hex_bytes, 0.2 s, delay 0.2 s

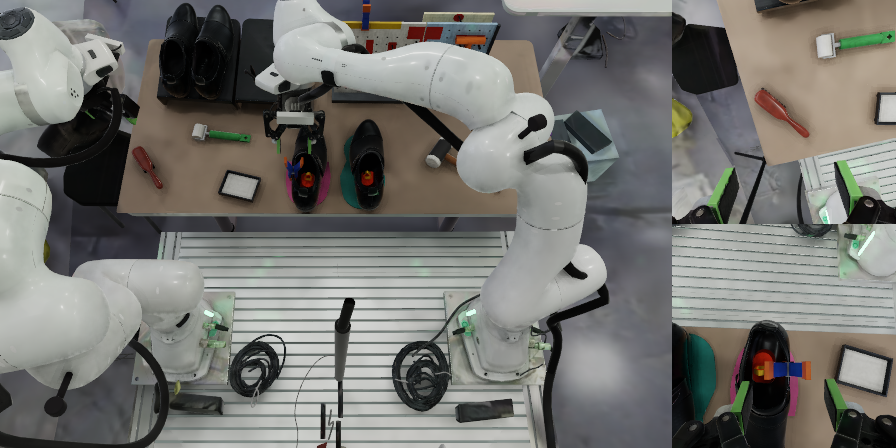R -99 1002 613, -6 87 -49, -99 -10 -5, 62. L -495 914 643, 3 98 17, 99 0 -17, 81. Camera 1175, 0 92 39, 100 0 0

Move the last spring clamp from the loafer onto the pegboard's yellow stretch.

7FA80A85D7FC7F97FE3A2800800800800800800000
